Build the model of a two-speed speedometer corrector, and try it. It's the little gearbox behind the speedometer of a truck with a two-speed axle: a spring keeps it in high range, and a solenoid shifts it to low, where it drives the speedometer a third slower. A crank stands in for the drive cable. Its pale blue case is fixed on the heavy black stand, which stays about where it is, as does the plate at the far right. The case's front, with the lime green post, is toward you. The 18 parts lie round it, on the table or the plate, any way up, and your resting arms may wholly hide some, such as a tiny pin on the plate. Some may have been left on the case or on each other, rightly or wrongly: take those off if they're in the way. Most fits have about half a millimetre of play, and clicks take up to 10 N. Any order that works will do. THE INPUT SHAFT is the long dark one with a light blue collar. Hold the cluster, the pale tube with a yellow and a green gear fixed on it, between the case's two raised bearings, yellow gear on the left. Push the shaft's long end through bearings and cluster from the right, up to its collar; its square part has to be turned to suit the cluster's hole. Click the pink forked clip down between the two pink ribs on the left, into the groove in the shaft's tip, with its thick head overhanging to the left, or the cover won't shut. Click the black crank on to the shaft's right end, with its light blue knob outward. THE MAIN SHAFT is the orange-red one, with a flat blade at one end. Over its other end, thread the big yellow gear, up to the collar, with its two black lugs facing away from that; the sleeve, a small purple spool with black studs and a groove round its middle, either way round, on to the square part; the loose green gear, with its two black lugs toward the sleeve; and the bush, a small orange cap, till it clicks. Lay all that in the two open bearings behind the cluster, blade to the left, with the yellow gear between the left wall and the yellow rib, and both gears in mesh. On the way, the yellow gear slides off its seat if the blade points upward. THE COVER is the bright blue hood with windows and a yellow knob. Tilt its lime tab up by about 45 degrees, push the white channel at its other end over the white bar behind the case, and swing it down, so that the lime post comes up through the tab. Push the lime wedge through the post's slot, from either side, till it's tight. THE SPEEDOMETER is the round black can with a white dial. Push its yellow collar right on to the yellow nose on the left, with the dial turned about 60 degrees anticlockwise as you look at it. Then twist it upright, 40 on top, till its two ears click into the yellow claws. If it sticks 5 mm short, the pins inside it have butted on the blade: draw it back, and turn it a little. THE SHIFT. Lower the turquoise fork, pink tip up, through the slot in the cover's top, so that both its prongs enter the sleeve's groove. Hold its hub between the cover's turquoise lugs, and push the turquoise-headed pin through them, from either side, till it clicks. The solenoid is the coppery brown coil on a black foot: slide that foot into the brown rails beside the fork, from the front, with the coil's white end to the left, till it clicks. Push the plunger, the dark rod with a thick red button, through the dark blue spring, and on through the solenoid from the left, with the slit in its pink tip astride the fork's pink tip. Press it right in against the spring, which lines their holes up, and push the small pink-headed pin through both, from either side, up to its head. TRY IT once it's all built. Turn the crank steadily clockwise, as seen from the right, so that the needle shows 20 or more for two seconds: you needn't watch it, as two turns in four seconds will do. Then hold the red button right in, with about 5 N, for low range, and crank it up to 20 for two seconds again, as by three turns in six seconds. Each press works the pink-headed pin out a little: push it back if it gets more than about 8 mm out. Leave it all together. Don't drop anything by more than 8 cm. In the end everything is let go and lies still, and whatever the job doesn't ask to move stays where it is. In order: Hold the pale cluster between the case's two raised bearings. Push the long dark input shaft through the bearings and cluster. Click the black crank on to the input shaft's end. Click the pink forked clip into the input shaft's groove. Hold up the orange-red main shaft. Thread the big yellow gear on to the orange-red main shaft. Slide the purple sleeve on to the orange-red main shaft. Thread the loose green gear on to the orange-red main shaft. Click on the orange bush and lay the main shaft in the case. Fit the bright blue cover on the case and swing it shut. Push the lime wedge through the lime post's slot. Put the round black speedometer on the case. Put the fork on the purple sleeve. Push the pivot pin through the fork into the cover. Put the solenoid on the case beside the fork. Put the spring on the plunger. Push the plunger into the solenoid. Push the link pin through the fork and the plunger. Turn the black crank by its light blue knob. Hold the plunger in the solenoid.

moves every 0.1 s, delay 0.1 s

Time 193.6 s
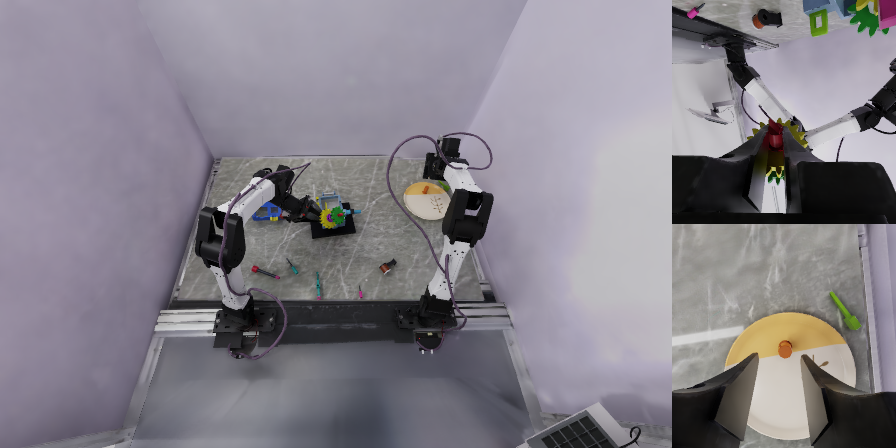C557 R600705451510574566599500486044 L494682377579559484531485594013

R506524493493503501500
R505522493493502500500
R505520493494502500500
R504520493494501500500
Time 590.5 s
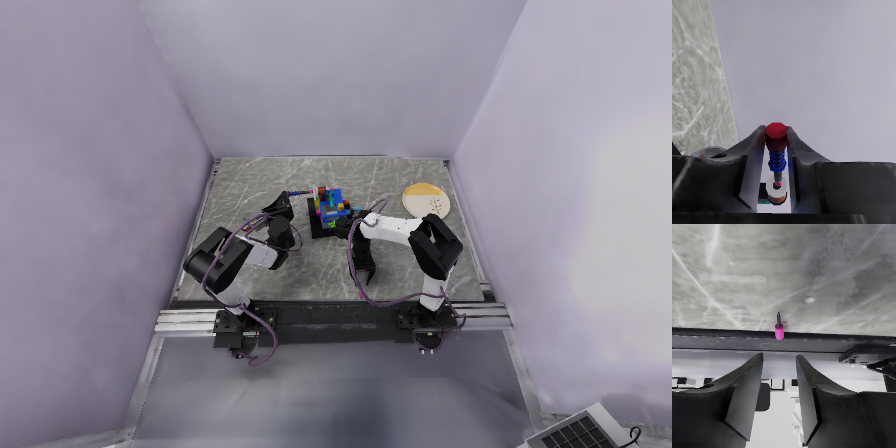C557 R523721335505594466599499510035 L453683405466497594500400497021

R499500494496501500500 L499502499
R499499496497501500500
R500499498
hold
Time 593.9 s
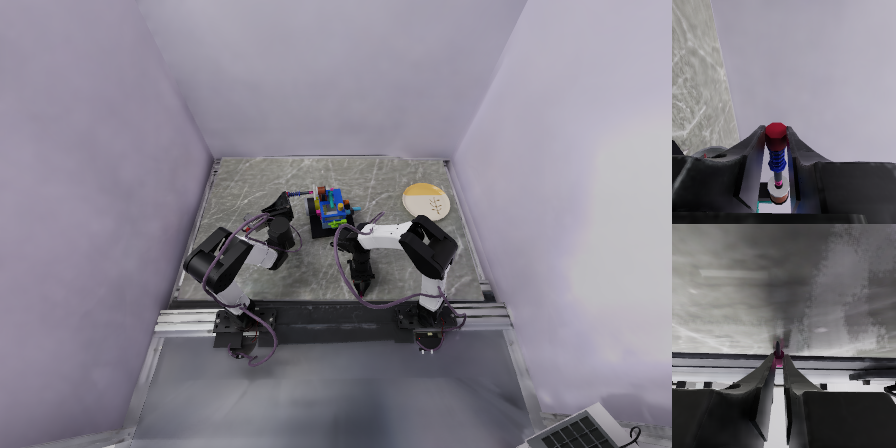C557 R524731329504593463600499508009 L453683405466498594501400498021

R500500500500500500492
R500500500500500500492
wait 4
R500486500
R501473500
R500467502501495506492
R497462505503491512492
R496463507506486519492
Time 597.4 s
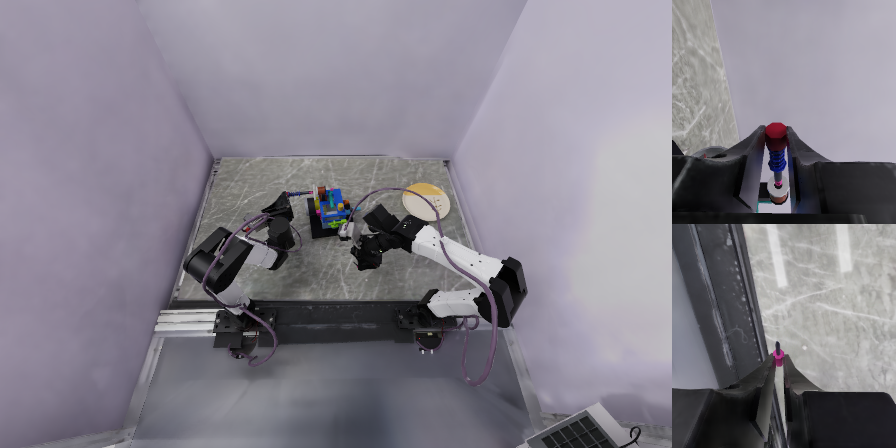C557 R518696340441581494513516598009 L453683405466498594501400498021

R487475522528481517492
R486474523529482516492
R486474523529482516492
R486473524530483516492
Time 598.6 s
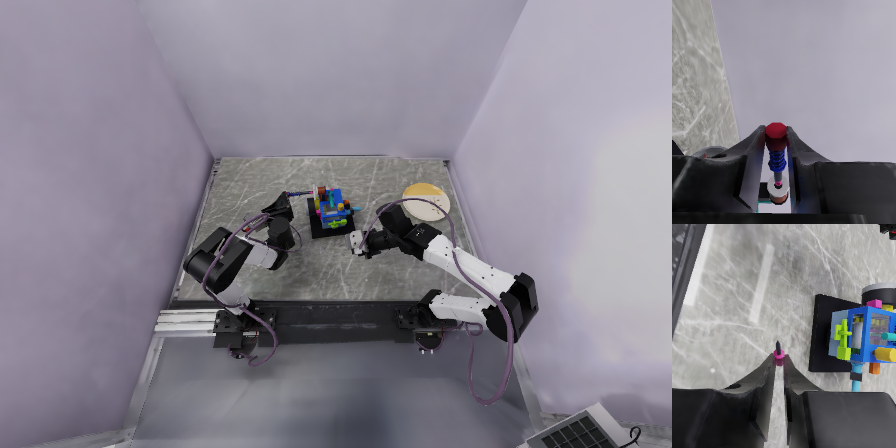C557 R513689354421560509475453585009 L453683405466498594501400498021

R486469529536486513492
R485469529536486512492
R485470530536487512492
R485472532536487511492
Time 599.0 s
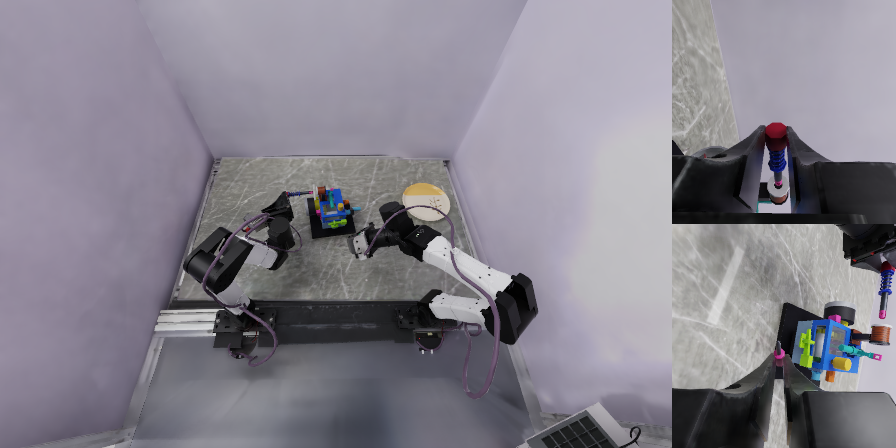C557 R510686360415551514470432567009 L453683405466498594501400498021

R485474533536488510492
R485476535537488510492
R484475536537489510492
R484477539538489509492
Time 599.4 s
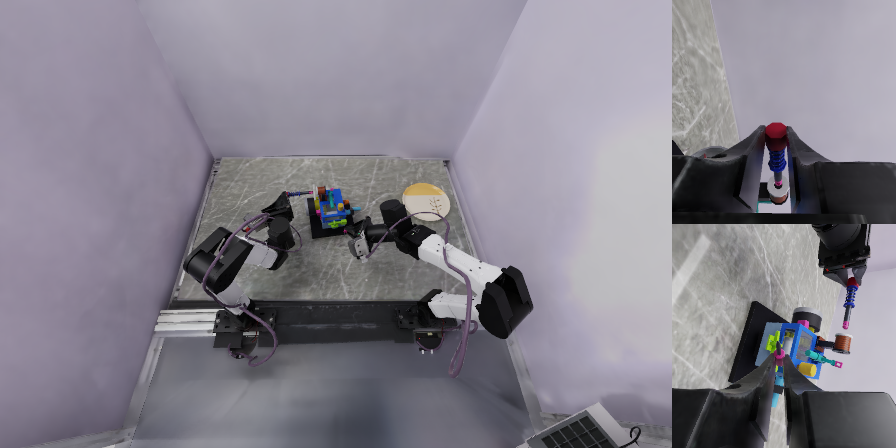C557 R507686369411543517468417546009 L453683405466498594501400498021

R483477542538489509492
R484480545538490509492
R485481545535491509492
R487478536531493508492
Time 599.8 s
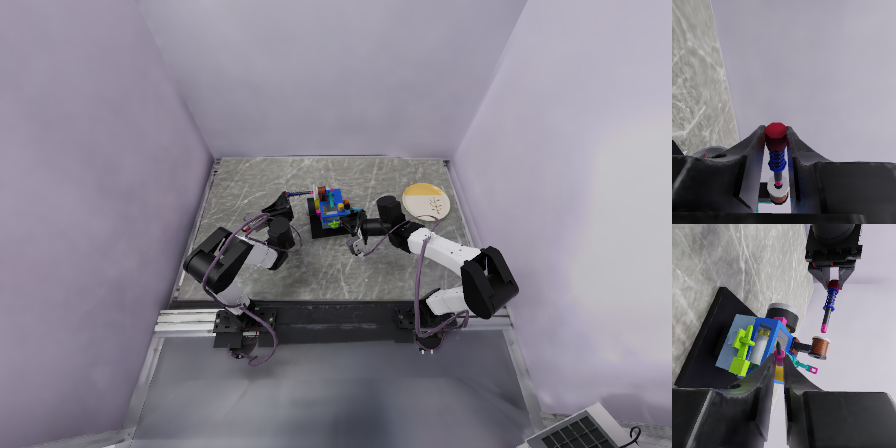C557 R503690381409536518468408523009 L453683405466498594501400498021

R489476531527494508492
R490472528524495508492
R491472528521496508492
R493472523518498507492
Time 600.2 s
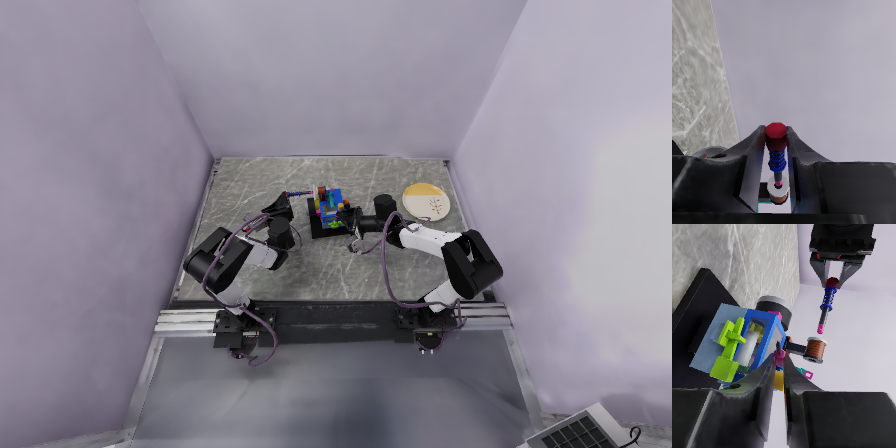C557 R501693387407532519470405510009 L453683405466498594501400498021

R494470521516498506492
R495469519514498506492
R495471520513498506492
R497475519511499505492
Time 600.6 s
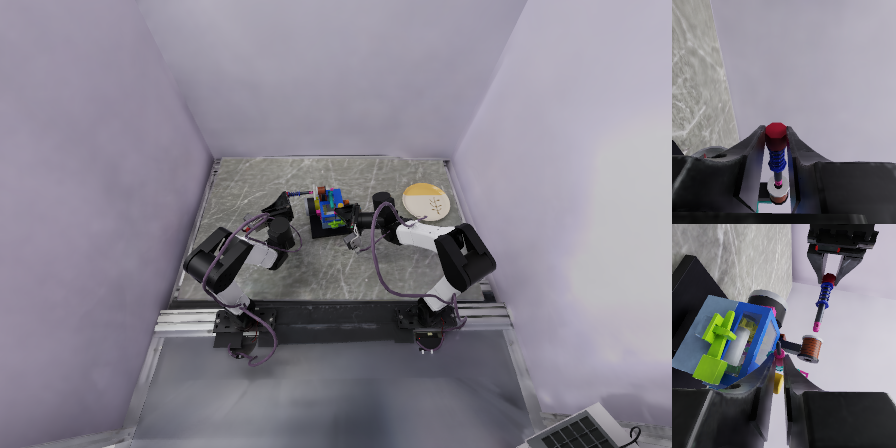C557 R499692391406529519471404505009 L453683405466498594501400498021

R497476518510499505492
R497475518510499505492
R498474520510500505492
R500474519511501504492
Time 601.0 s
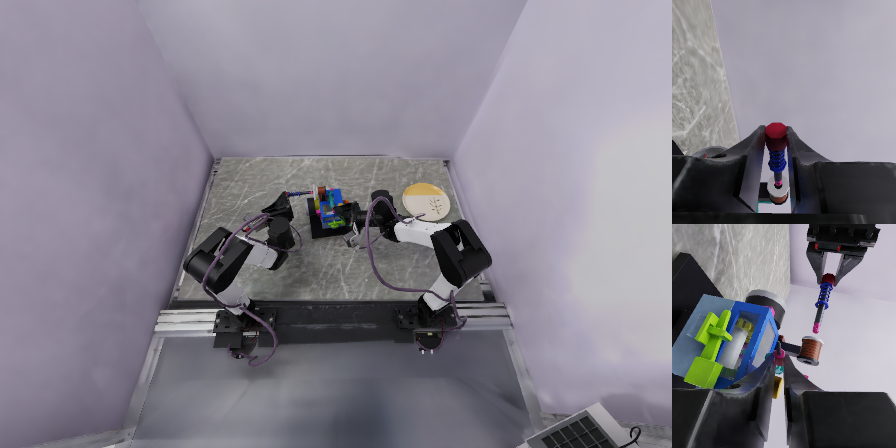C557 R498693392405528516472404505009 L453683405466498594501400498021

R502473519511502504492
R503473519511503504492
R503473519511504504492
R503473519511504504492
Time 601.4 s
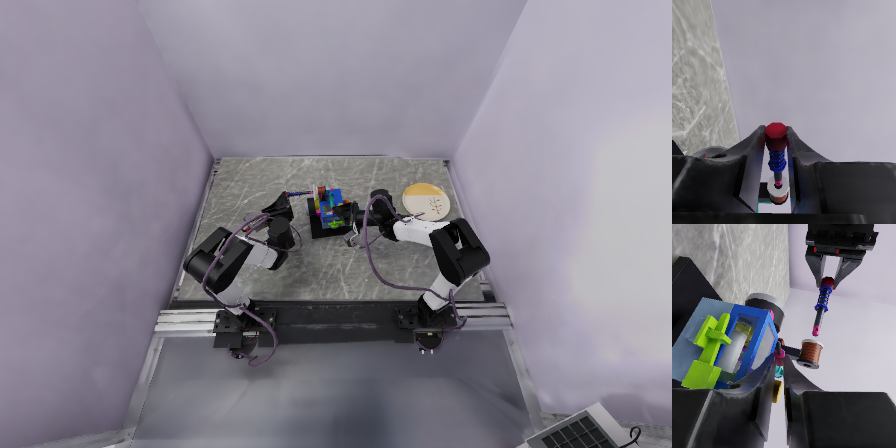C557 R497693392405528515472404504009 L453683405466498594501400498021

R503473519511504504492
R503474519511504503492
R503477518510504503492
R504480517510505502492
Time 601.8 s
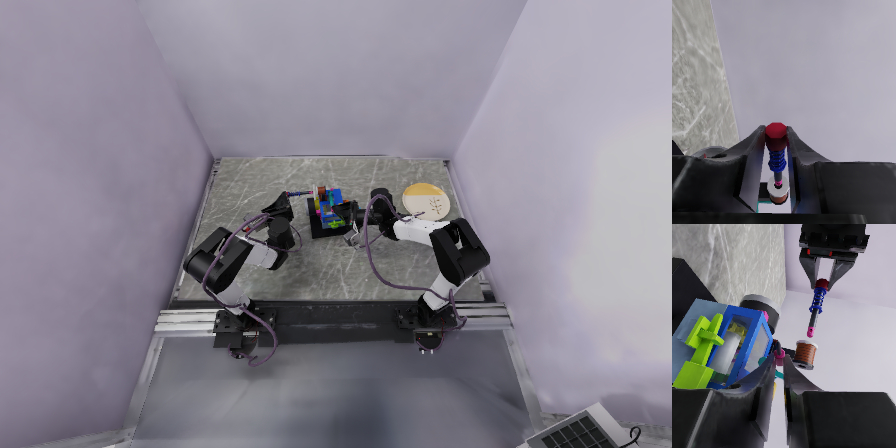C557 R497691391404526513474403503009 L453683405466498594501400498021

R505482517509506502492
R505483517509506502492
R505483517509506502492
R506479509509506502492
R506476501509506502492
R508469502508505502492
R511462503508504503492
R514464511505501504492
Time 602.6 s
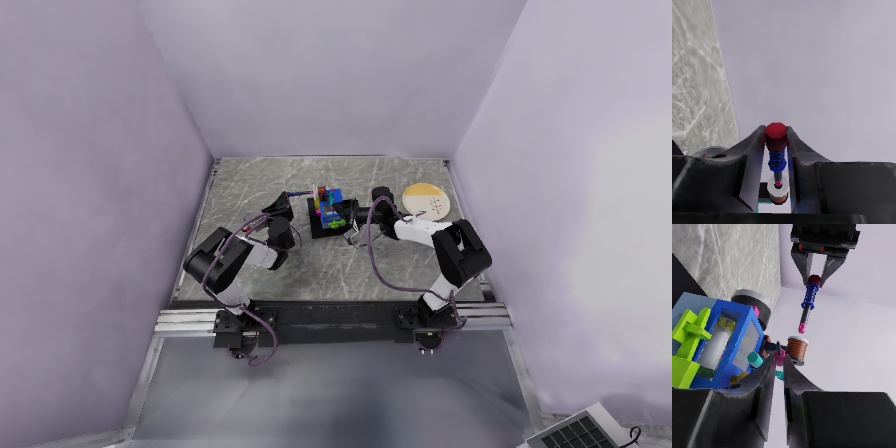C557 R499684395405523520476403497009 L453683405466498594501400498021

R511477513499494504492
R506495518494490503492
R500511521491487502492
R494524514488486500492
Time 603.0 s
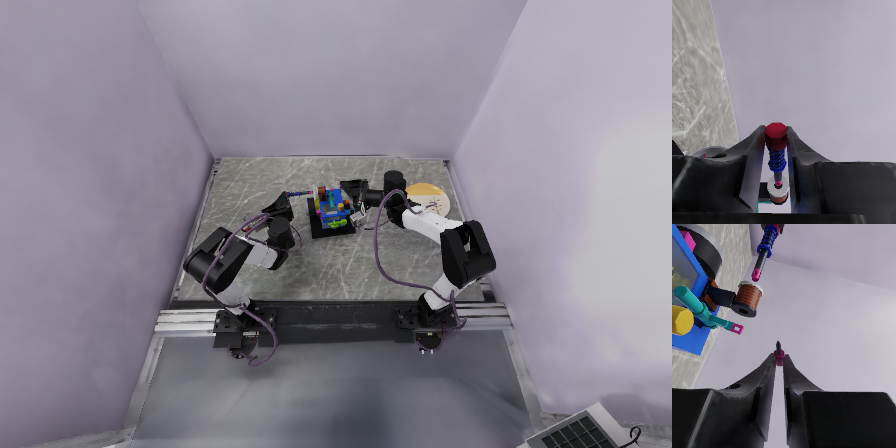C557 R504672409404515525482402488009 L453683405466498594501400498021

R487529512487486500492
R484525511488486501492
R482522511489486502492
R481526507488487502492
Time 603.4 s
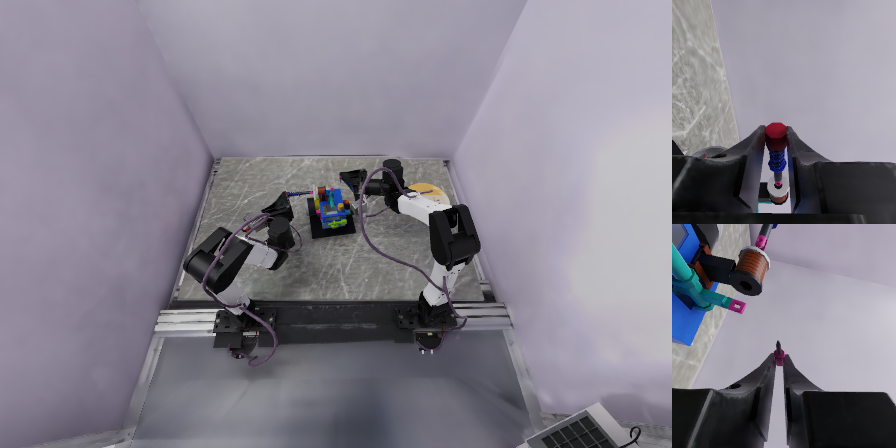C557 R502675420403514519484402489009 L453683405466498594501400498021

R481528500488488501492
R480526494488489501492
R481523491489490501492
R482519489490490501492
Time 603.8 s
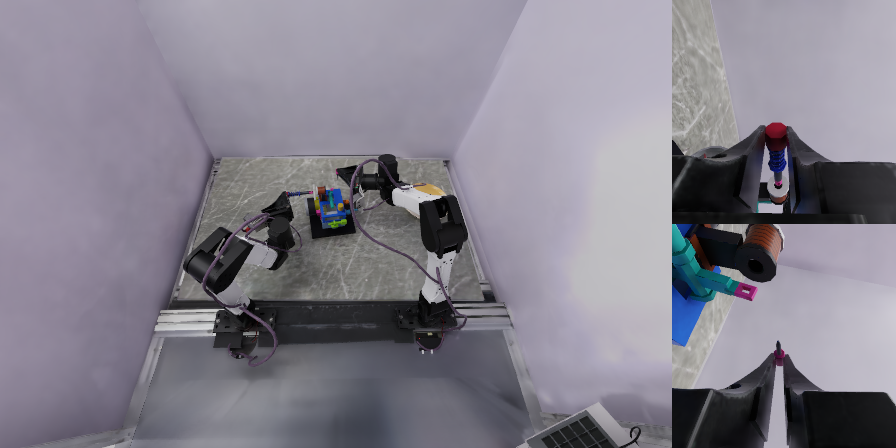C557 R500679426402513515485402490009 L453683405466498594501400498021

R482518486490491501492
R482518485490492501492
R481520483490492500492
R481521484490492500492
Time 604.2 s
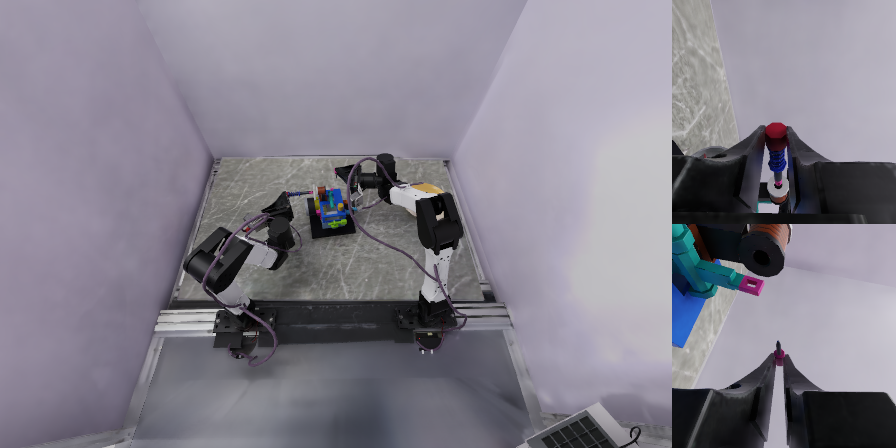C557 R499680428402512515486401490009 L453683405466498594501400498021

R480521484490492500492
R481519482490492500492
R483517481489493499492
R485515480490493499492
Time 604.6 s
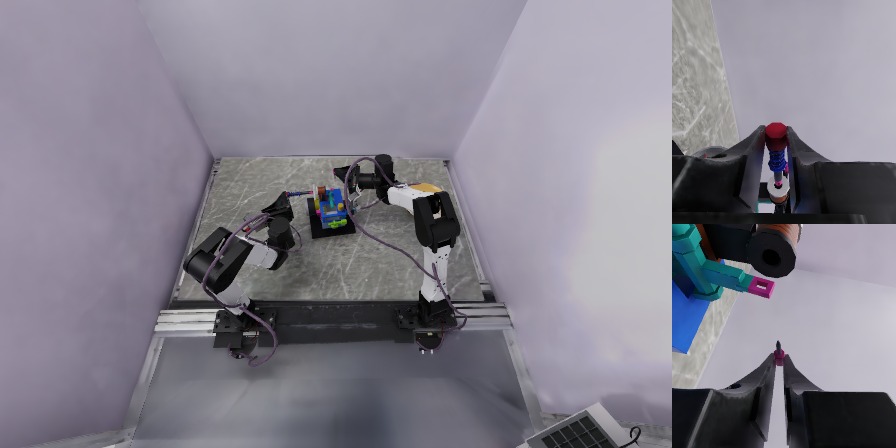C557 R497682429402512514486401490009 L453683405466498594501400498021

R486514480490493499492
R486515480489493499492
R486515480489493499492
R488515481490494499492
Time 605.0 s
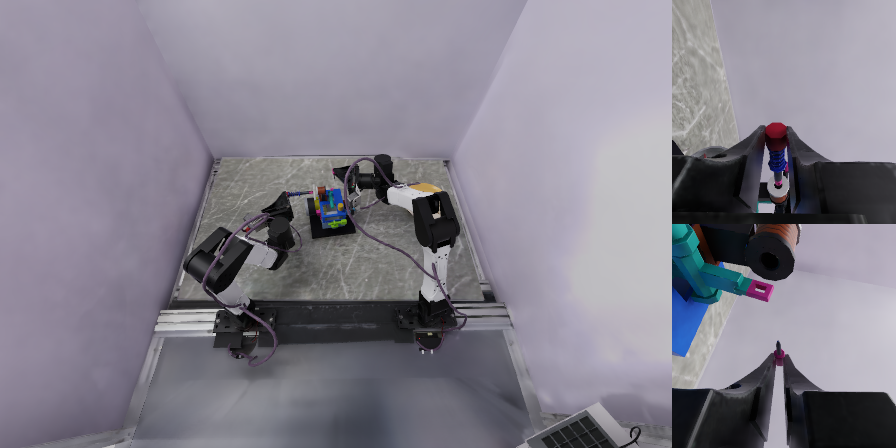C557 R496682427401512512487401491009 L453683405466498594501400498021

R492514485492495499492
R498511491494497499492
R502510496496499499492
R503507498
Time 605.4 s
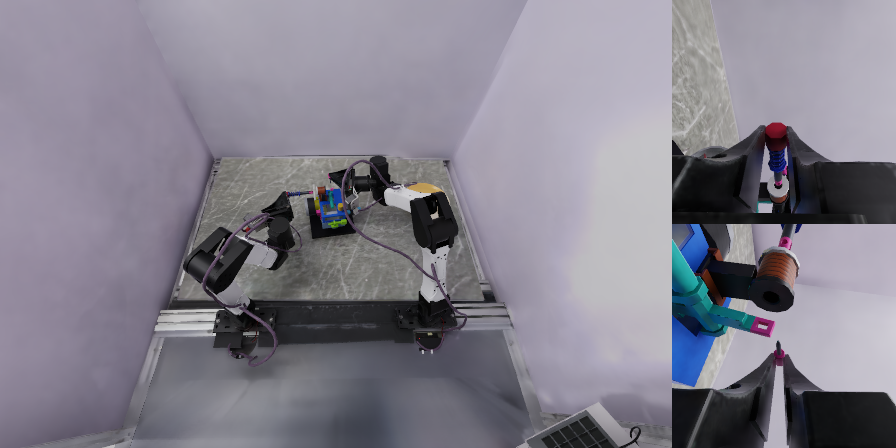C557 R493684423401513507486401497009 L453683405466498594501400498021

R502505500
R502502501
R501499502
R501498502
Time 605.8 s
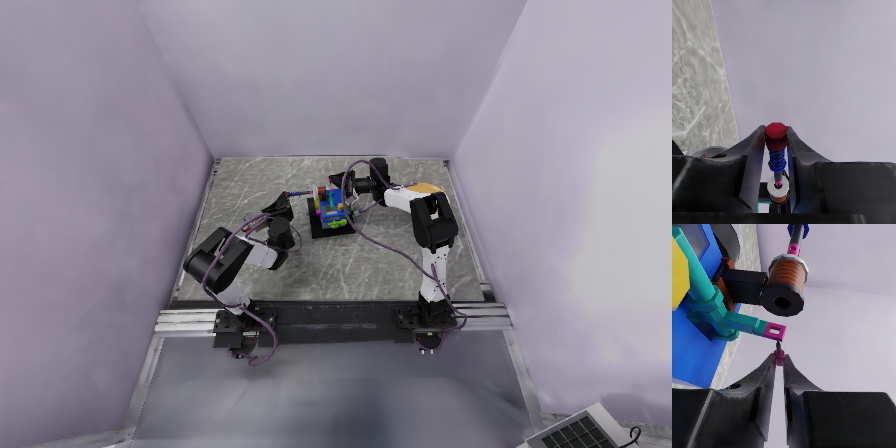C557 R493686423401514506486401498009 L453683405465497594500400497021

R500498501
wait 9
L503500502501500501490
L505500504503501501490
L506500504503501501490
L508502505
L510499504
L509497503
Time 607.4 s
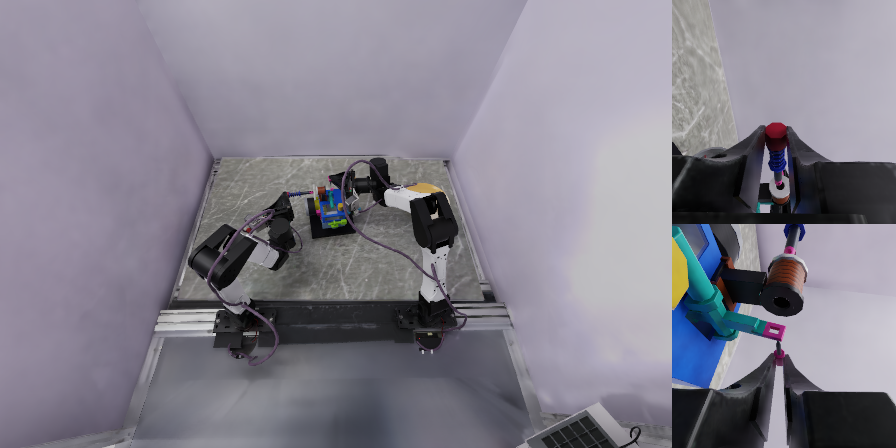C557 R493686423401514506486401498009 L454684405466496594500400496021

L509497503
L507496504
L506496504
L506497504
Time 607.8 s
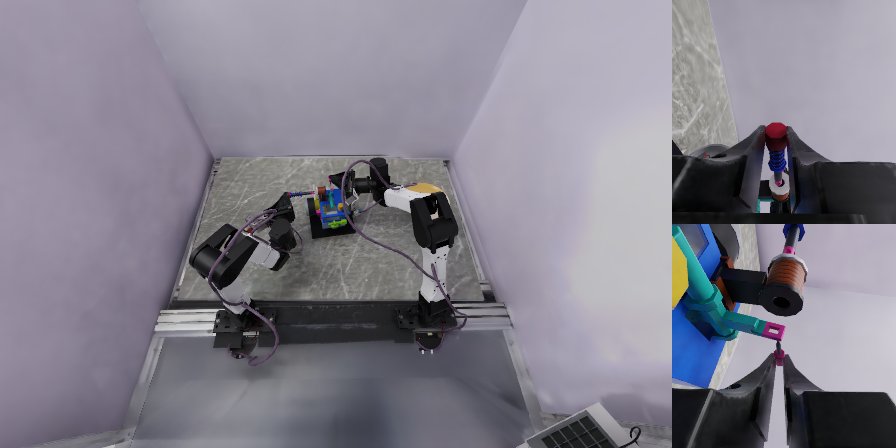C557 R493686423401514506486401498009 L455684405466496594501400496021

L506497504
L506497504
L503498503
L501498501
hold
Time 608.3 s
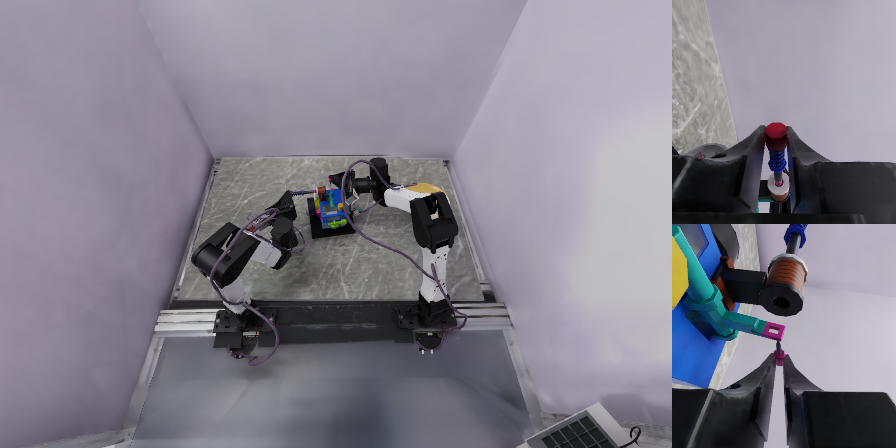C557 R493686423401514506486401498009 L456683406467495594501400495021

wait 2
L500500500
L501500500
hold
L502500500
hold
L502500501
L502500501
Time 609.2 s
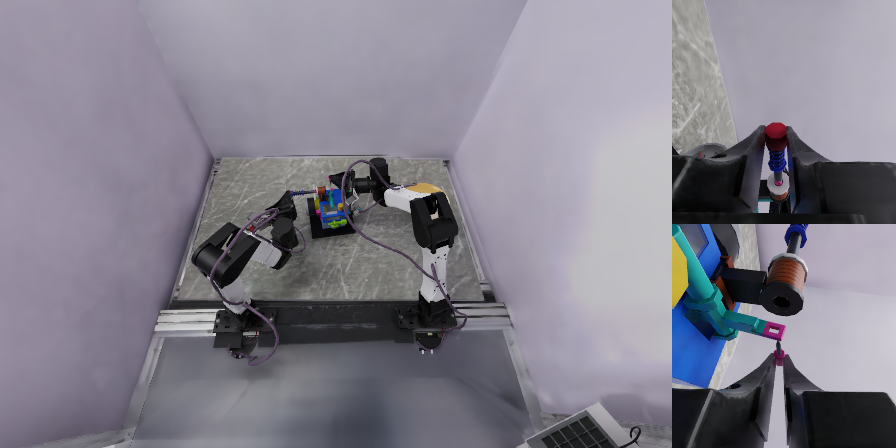C557 R493686423401514506486401498009 L456683406467495594501400495021

L502501501
L502501500
L501502500
hold
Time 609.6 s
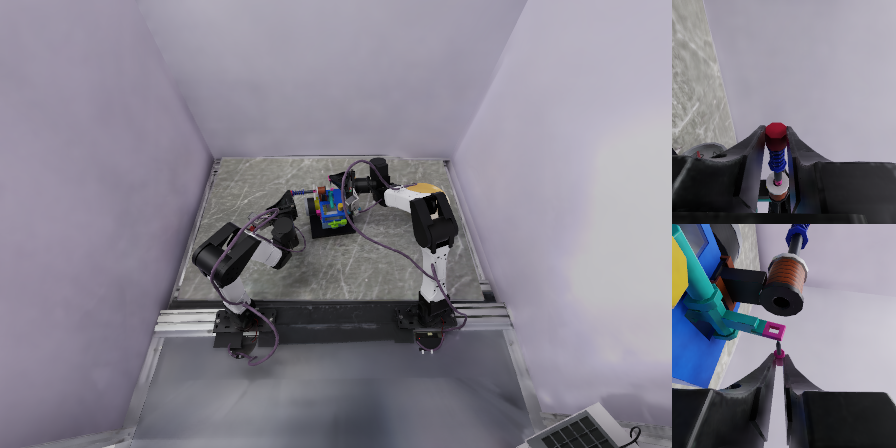C557 R493686423401514506486401498009 L457683406467495594501400495021

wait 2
L502501501
L503501501
L505501501
L507501501
L506500501
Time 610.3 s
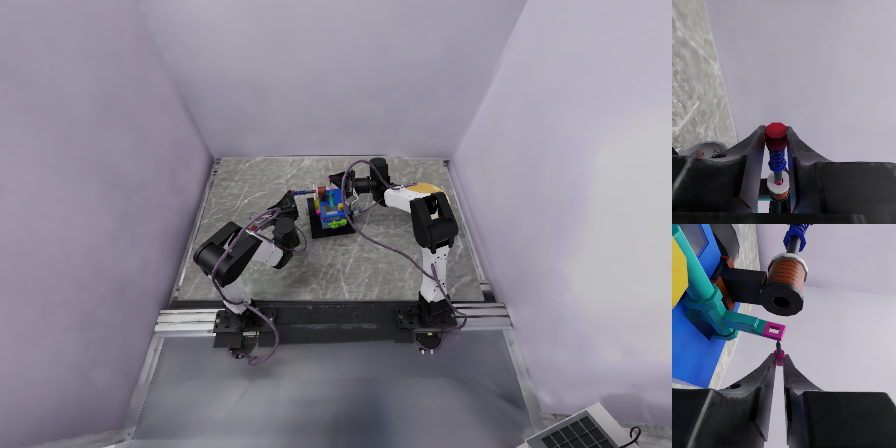C557 R493686423401514506486401498009 L458683407467495594501400495021

L507500501
L506500501
L505501501
L506501501
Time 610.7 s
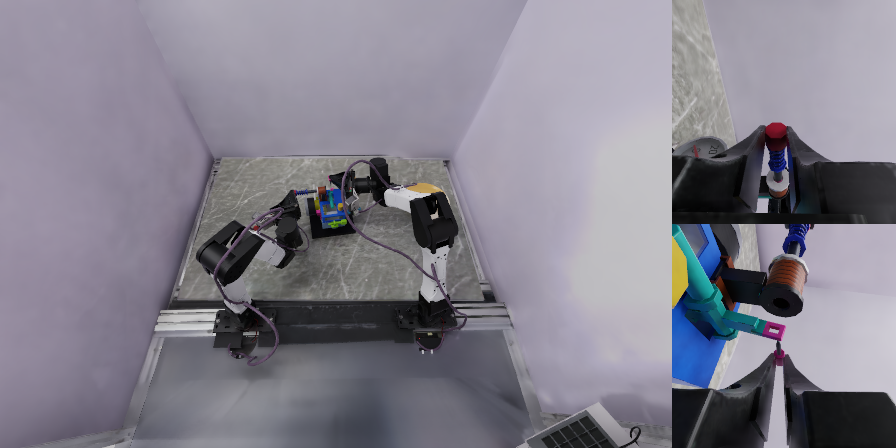C557 R493686423401514506486401498009 L460683407467495594501400495021

L507501501
L506500501
L507500501
L506501501
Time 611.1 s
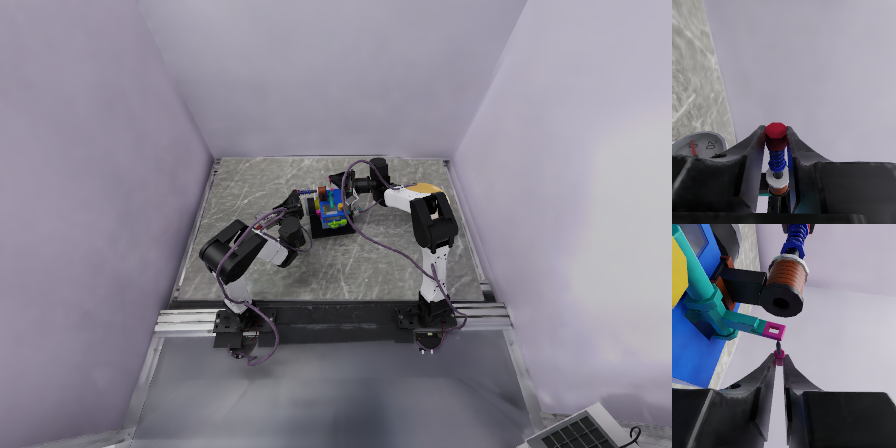C557 R493686423401514506486401498009 L462683407467494594501400495021

L506501501
L507501501
L506501501
L506500501
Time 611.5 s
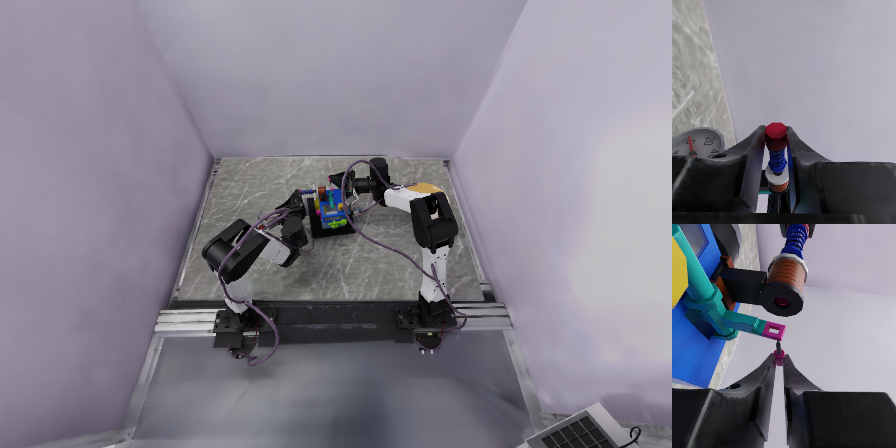C557 R493686423401514506486401498009 L465683408466494594501400494021

L506501501
L507501501
L506501501
L504501501
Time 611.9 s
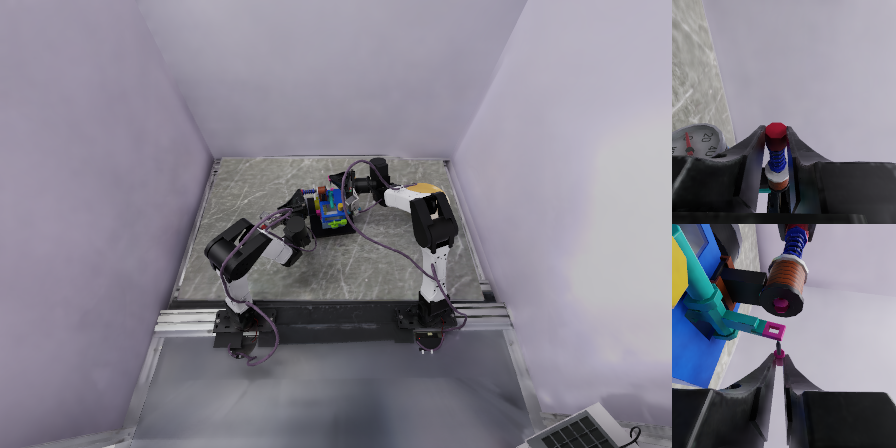C557 R493686423401514506486401498009 L467683408466494594501400494021

hold
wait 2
L502501501
L504500501
L506500501
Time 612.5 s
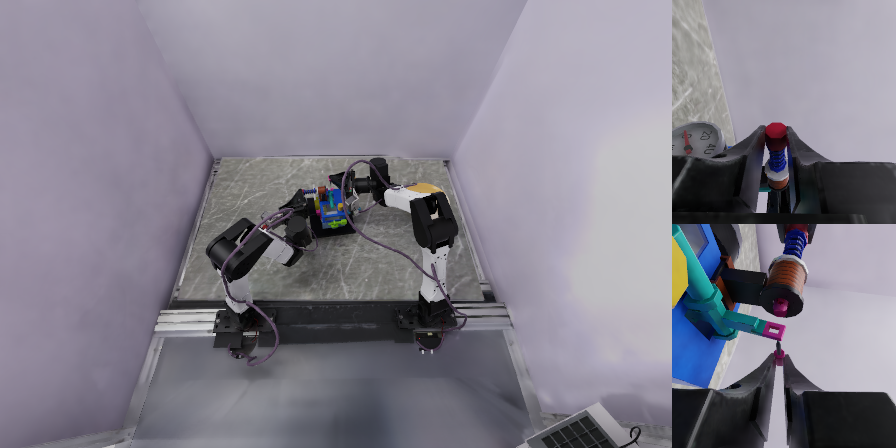C557 R493686423401514506486401498009 L467683408466494594501400494021

L507501500500501500490
L507501500
L507500500
L508500500501501500490
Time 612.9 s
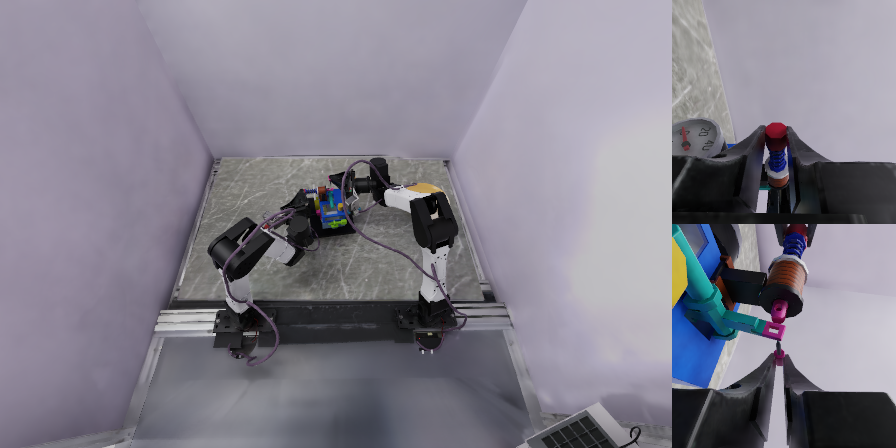C557 R493686423401514506486401498009 L468683408465494594501400494021

L510500501
L511500501501503501490
L513499502501504501490
L515499502500505501490
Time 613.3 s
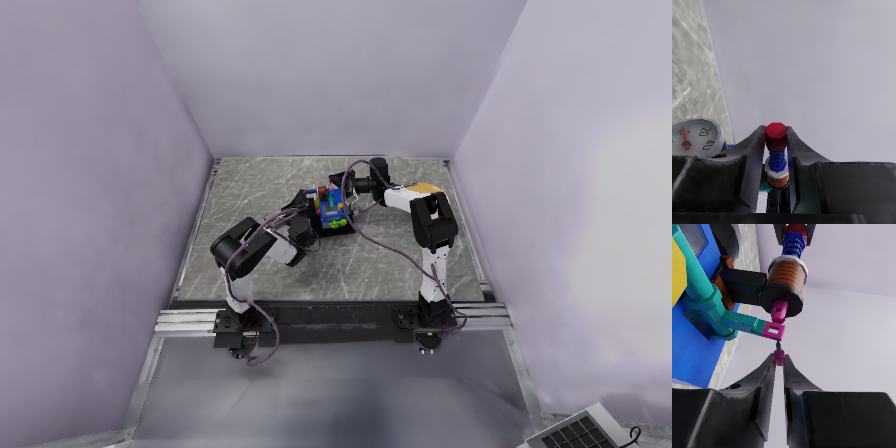C557 R493686423401514506486401498009 L468683408464493593501400493021

L517499502500506501490
L518499502500506501490
L518499502500507501490
L519499502500507501490
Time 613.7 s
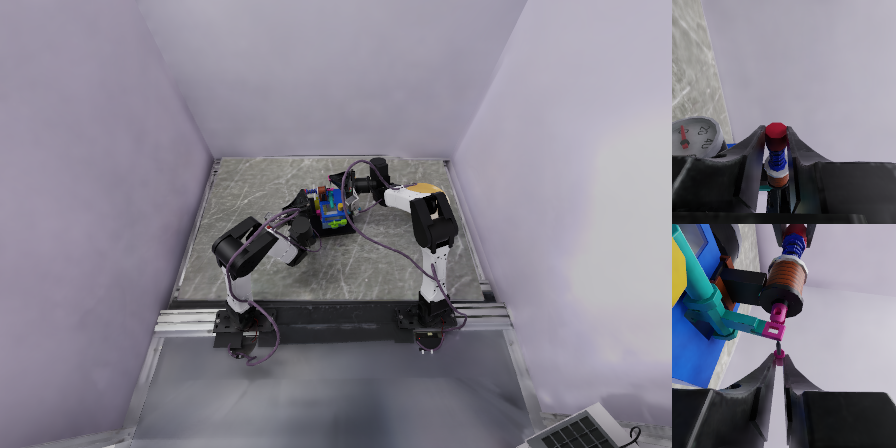C557 R493686423401514506486401498009 L469683408464493593501400493021

L519499502500507501490
L521499502500507501490
L521499502500508501490
L520499501500508501490
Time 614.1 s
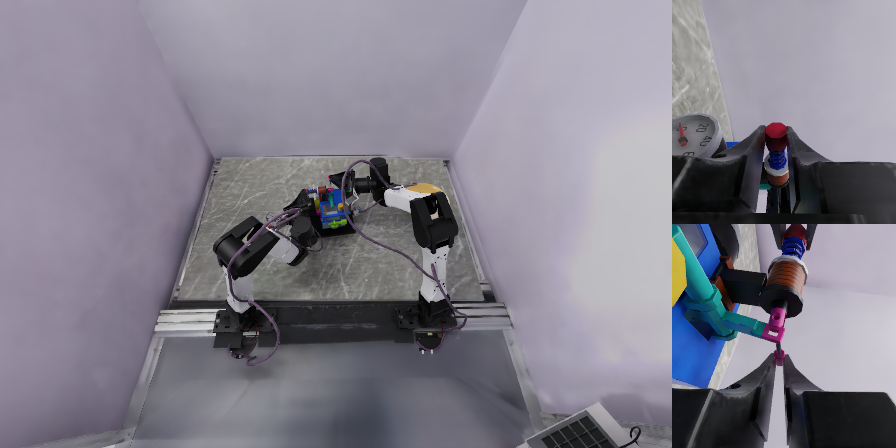C557 R493686423401514506486401498009 L470683408463493593501400493021

L519499501500508501490
L519499501500508501490
L519499501500508501490
L519499501500508501490
L519499501500508501490
L519499501500508501490
L518499501500508501490
L518499501500508500490
L518499501500508500490
L517499501500508500490
L517499501500508500490
L517499501500508500490
L515500501500506500490
L513500500501505500490
L511500500501504500490
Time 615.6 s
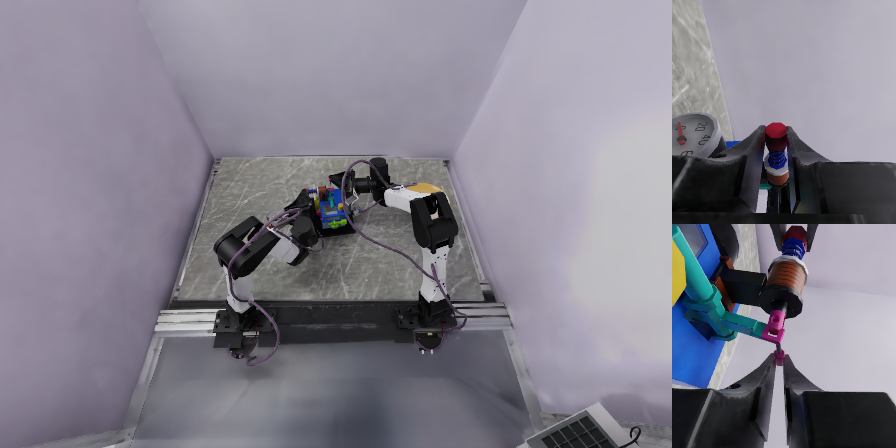C557 R493686423401514506486401498009 L471683408463493593502400493021

L509500500501503500490
L507499500501502500490
L505500499500501501490
L503500499500500500490
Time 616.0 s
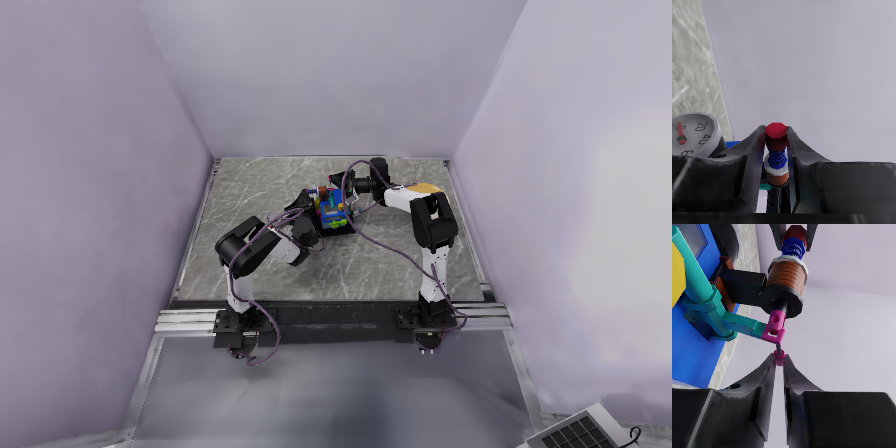C557 R493686423401514506486401498009 L471683408462493592502400493021

L501500499501499500490
L503500499
L505500500501501500490
L507499501
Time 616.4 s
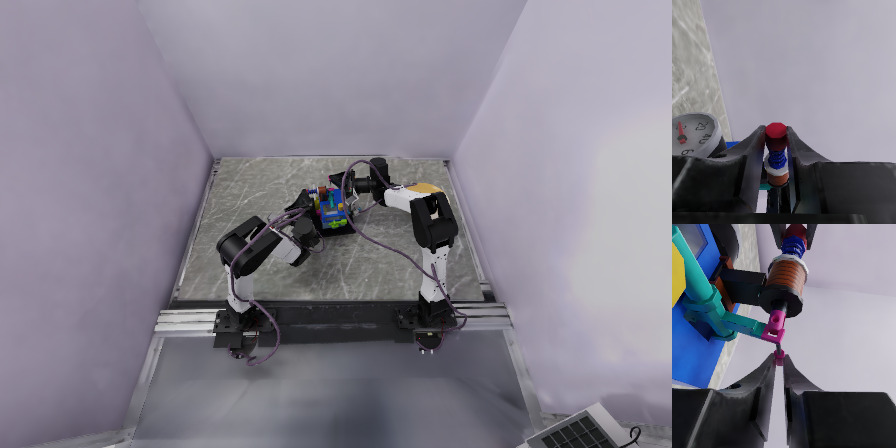C557 R493686423401514506486401498009 L471683408461492592502400492021

L508499501
L510499501500503500490
L511499502500504501490
L513499502500505501490
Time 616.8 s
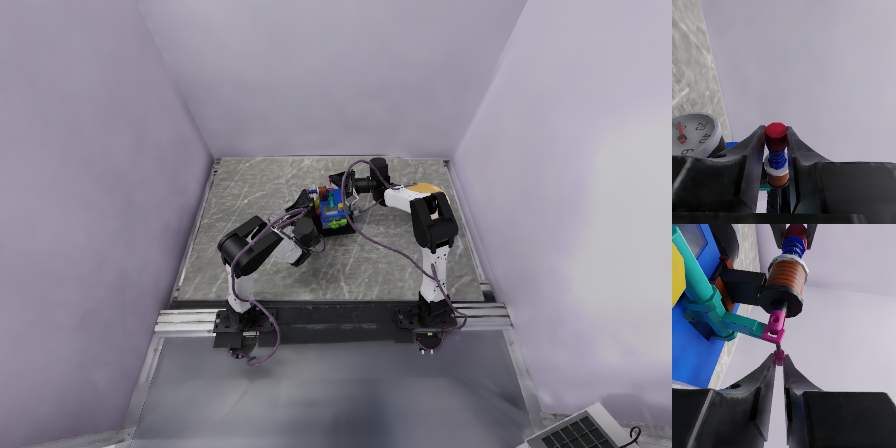C557 R493686423401514506486401498009 L471683408460492591502400493021

L515499502500505501490
L516499502500506500490
L518499502500507501490
L518499502501507501490
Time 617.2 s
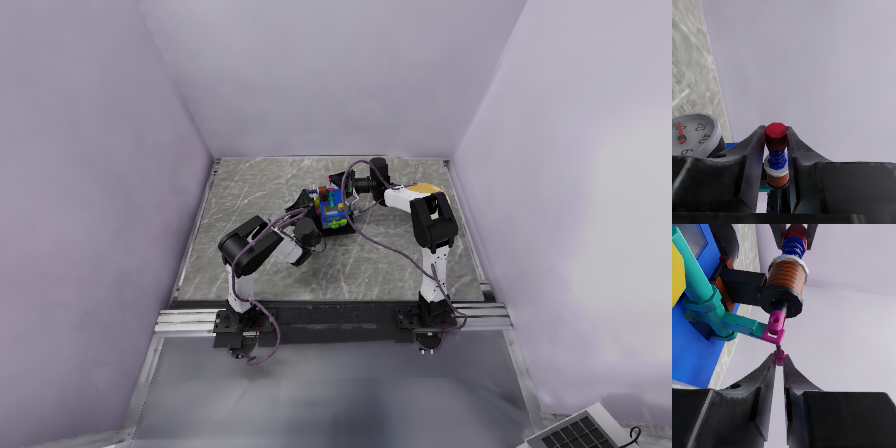C557 R493686423401514506486401498009 L471683408459492591503400493021

L518499502501507501490
L518499502501507501490
L518499501500508501490
L518499501500508501490
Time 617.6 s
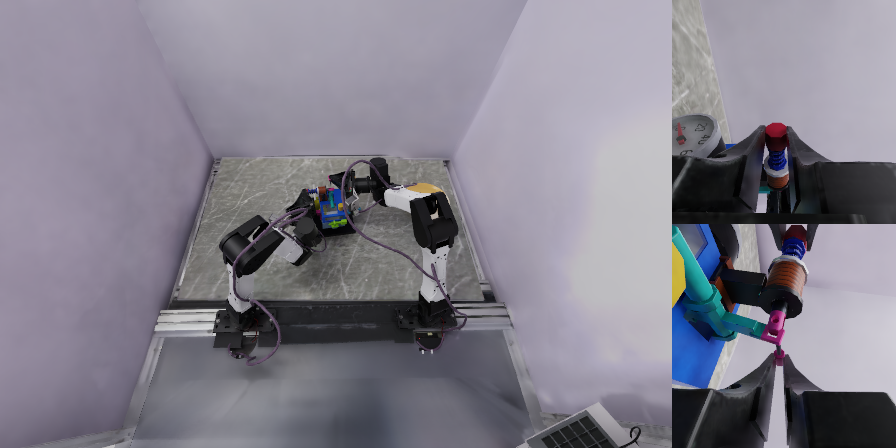C557 R493686423401514506486401498009 L471683408458492590502400492021

L518499501500508501490
L518499501500508501490
L518499501500508501490
L514499500500507501490
L511500500500505501490
L507500500500503500490
L503500499500502500490
L503500499
L500500499501500500490
L497500498501499500490
L497500498
L494500498500497500490
L491501497500496500490
